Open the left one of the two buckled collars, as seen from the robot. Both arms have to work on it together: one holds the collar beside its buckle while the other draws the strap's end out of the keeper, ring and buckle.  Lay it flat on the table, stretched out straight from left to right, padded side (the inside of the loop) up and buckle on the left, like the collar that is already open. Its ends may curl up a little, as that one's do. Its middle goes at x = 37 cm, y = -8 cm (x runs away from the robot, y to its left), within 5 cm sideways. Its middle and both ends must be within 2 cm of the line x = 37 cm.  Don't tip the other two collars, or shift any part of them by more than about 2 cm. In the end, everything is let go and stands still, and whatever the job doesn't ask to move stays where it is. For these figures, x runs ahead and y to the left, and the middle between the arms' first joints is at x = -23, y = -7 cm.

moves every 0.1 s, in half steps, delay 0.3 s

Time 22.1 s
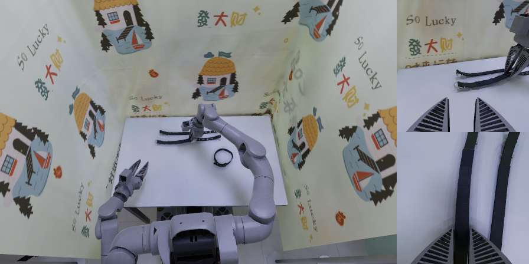C560 R484813416473596502480492598020e555732346 L424781367524544587597499474038e413752210

R504498504
R503498503
hold
hold
hold
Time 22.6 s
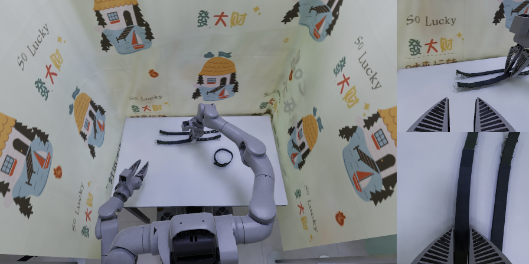C560 R484812417473596502481492598020e555730347 L423781367524544587597499474038e413752210

R500506503498498504500
R500512506498498510500
R500510503498500507514
R503508497497500503514e508496500
R500502497499500501510e506494503
R504496507
R501498504
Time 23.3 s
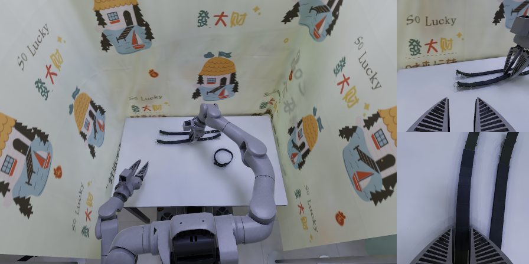C560 R484814418470595501480493598027e556730347 L423781367524544587597499474038e413752210

R501498504
hold
R501494501
R501486501
R501470501
